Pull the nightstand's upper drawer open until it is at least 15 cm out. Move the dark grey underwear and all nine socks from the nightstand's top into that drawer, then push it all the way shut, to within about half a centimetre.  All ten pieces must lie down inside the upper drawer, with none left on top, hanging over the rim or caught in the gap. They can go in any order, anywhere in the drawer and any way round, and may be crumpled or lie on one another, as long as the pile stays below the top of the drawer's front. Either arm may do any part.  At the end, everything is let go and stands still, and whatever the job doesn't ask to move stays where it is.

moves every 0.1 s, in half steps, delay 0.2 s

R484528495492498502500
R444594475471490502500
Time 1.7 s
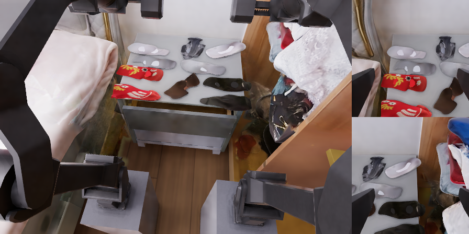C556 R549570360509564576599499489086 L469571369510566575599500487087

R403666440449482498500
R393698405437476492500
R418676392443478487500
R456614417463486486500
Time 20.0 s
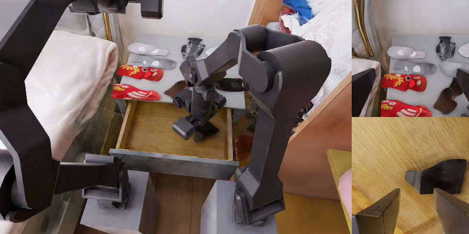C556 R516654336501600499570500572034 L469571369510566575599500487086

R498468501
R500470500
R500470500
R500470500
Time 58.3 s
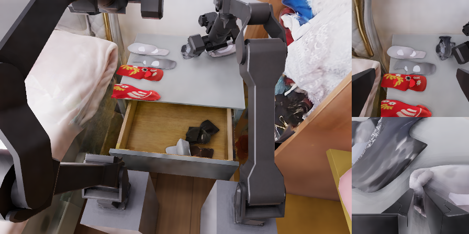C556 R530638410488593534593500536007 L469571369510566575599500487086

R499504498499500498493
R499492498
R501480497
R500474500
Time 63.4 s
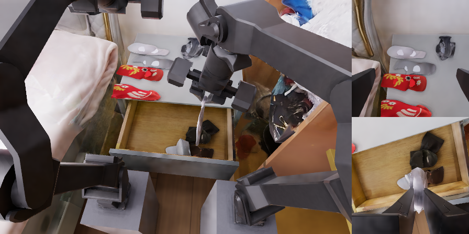C556 R515612330493598519593514465007 L469571369510566575599500487086

R508648494481500494494
R515644476480500492494
R518624466483500493494
R517594464486500496494
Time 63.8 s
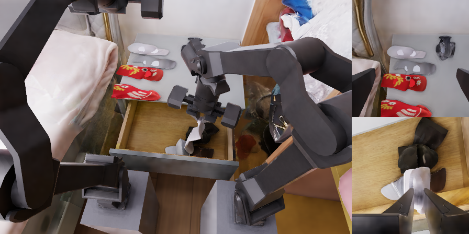C556 R515639330498600507593505464007 L469571369510566575599500487086

R511558474492500498494
R503522489
R502506495
hold
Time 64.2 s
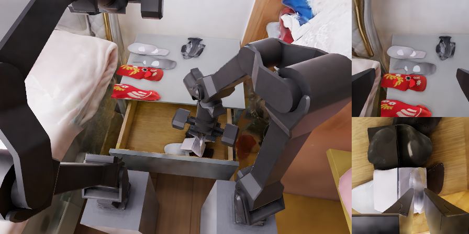C556 R518655324500600500593499464007 L469571369510566575599500487086

hold
hold
hold
R500500500500500500527
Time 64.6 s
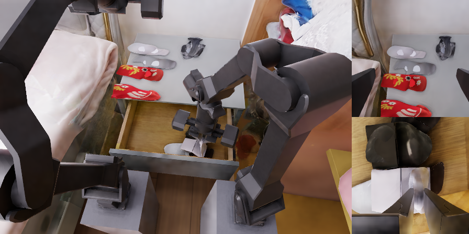C556 R518656324501600499593499464007 L469571369510566575599500487086

R500500500500500500527
R500500500500500500523
hold
hold
hold
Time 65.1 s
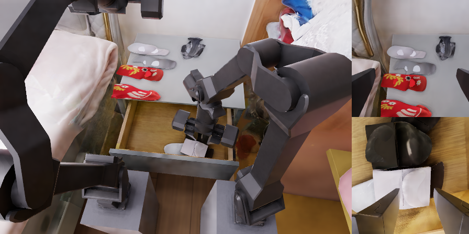C556 R518656324501600499593499464035 L469571369510566575599500487086

hold
R500488500
R500478500
R499472503
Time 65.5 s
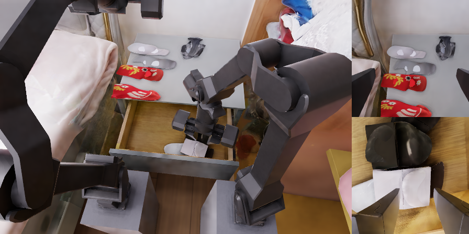C556 R518656324501600499593499464035 L469571369510566575599500487086

R500470500
R498468501
R500470500
R501470502
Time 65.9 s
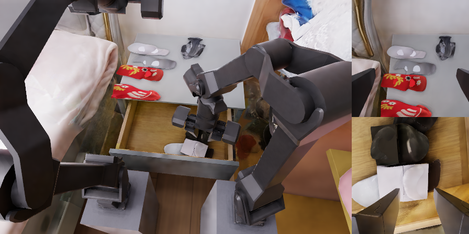C556 R518651324501600499593499464035 L469571369510566575599500487086

R501470502
R500470500
R498472501
R498484501
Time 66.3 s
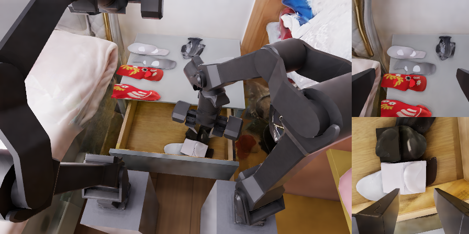C556 R518645324501600499593499464035 L469571369510566575599500487086

R500494500
hold
hold
R498498505
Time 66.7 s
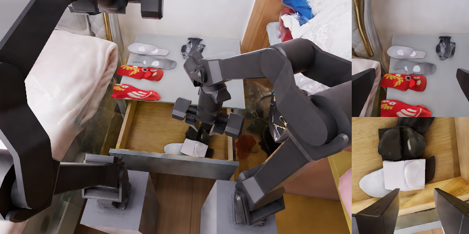C556 R518641324501600499593499464035 L469571369510566575599500487086

R497494524502500499500
R493488551508500498500
R490482575512498498500
R490480596514498497500
R490478614516498496500
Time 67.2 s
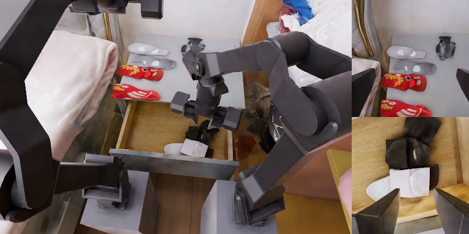C556 R517640331501600502593500464035 L469571369510566575599500487086

R491476629520500494500
R493476637520500491500
R497478640522500491500
R502480641522500491500
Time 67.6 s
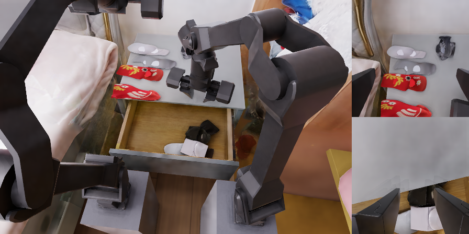C556 R515636354504599514594501465035 L469571369510566575599500487086

R506484639520500491500
R509486633520500491500
R514490621520502491500
R518492611519502490500
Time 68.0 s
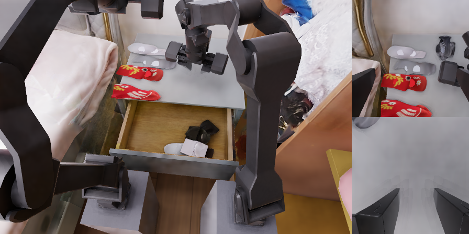C556 R516633383510595528594501465035 L469571369510566575599500487086

R517494597518502491500
R515496580514502493500
R516498564511502494500
R513498545509502495500
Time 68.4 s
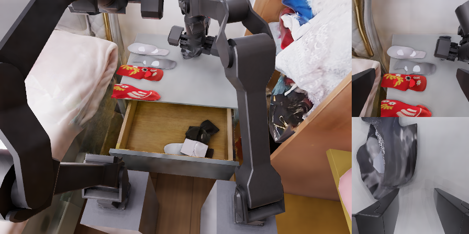C556 R519632404516590540593499464035 L469571369510566575599500487086

R507500526504500495500
R503500510
hold
hold
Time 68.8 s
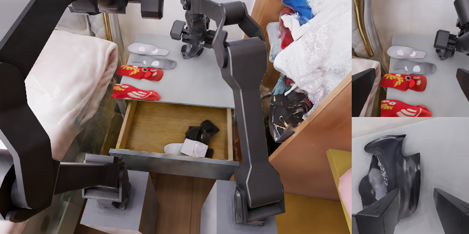C556 R521632412519588544593498463035 L469571369510566575599500487086

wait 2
R502510504
R505516509
R504518512
R507516512
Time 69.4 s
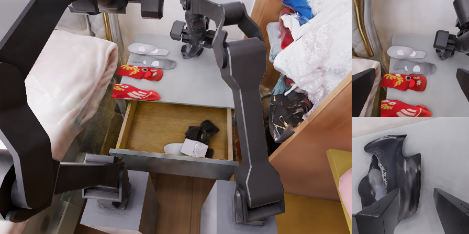C556 R521633412519588544593498463035 L469571369510566575599500487086

R504514512
R504514507
R503510505
R501508506
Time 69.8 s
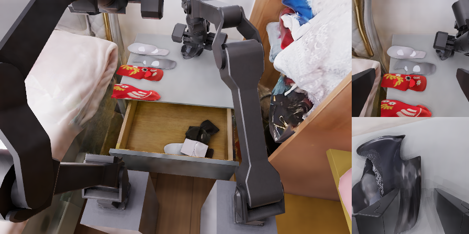C556 R522637414520588543593497463035 L469571369510566575599500487086

R501510506
R503510505
R503508505
R501506502501500502465
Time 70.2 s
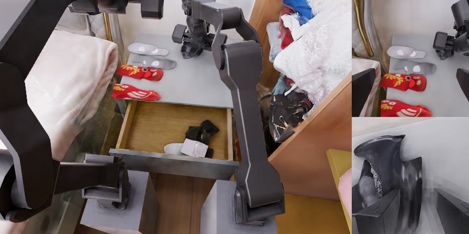C556 R523638415520588544593498463035 L469571369510566575599500487086

R500504500500500500465
R502504499499500498481
R501504497498500501493
R501506497498500501493
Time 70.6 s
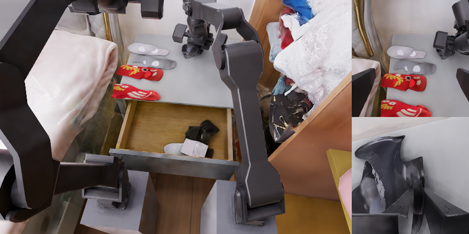C556 R523638416519587545593499463007 L469571369510566575599500487086

R501504497498500501493
R499492498
R500478500
R500472500
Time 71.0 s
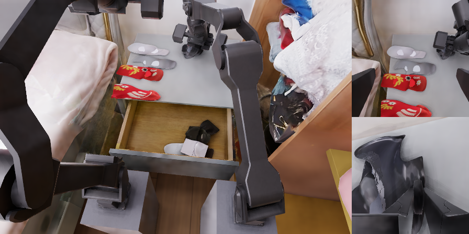C556 R523638416519587545593498463007 L469571369510566575599500487086

R499478503
R499490503
R499492503
R501494502
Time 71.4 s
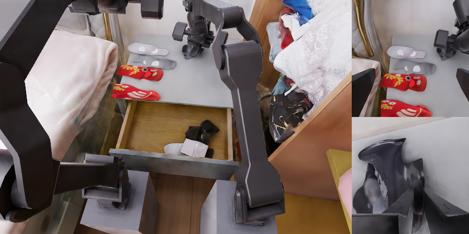C556 R523636415519588543593498463007 L469571369510566575599500487086

R499494503
R501494502
R499494503
R498496501
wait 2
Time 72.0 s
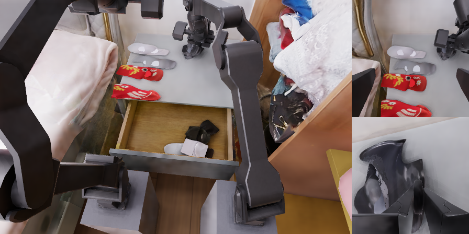C556 R523635416519588543593498463007 L469571369510566575599500487086

hold
hold
R495496496499496498493
R484488479495486496493
R472480456488474495493
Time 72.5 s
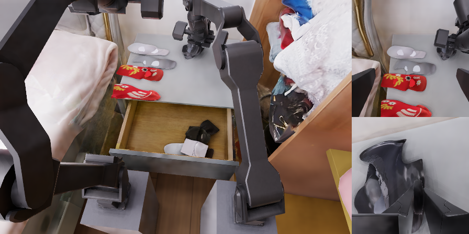C556 R523635416519588544593498463007 L469571369510566575599500487086

R462470432483462493493
R454466409479452491493
R452464387477442490493
R454464370476436488493
